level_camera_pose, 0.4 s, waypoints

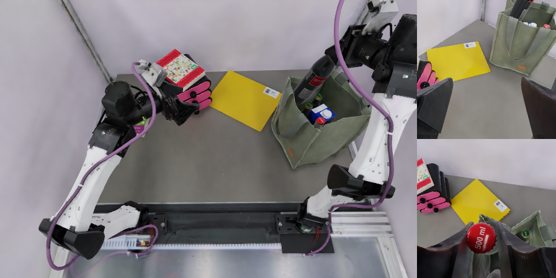R 335 479 553, -31 28 91, 95 14 28, 30. L -82 551 455, 81 6 58, 58 -12 -80, 86. Camera 959, -3 87 49, 100 4 0
R584620388469528591595514528030 L480638364581506558558488420086

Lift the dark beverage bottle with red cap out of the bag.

R584605386467511594594508532000 L482638363584505553554490416086
